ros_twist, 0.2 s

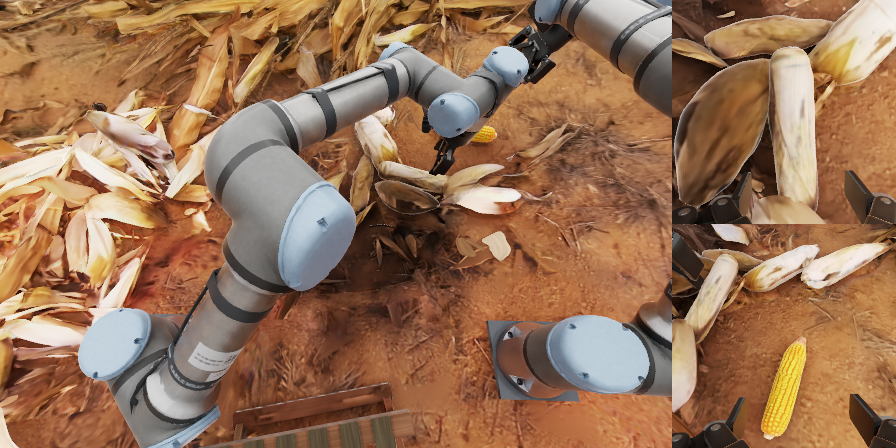R 701 -417 412, -7 52 -85, 99 13 0, 87. L 481 -227 331, 4 17 -98, 97 -26 0, 80. Camera -43 2 1047, 43 4 -90, 2 -100 -3

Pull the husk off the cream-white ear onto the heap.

right_twist: {linear: {x: -0.002, y: -0.001, z: -0.001}, angular: {x: -0.01, y: 0.01, z: -0.01}}
right_gripper: {position: 0.088}
left_twist: {linear: {x: 0.000, y: 0.003, z: 0.002}, angular: {x: 0.00, y: 0.00, z: 0.01}}
left_gripper: {position: 0.080}
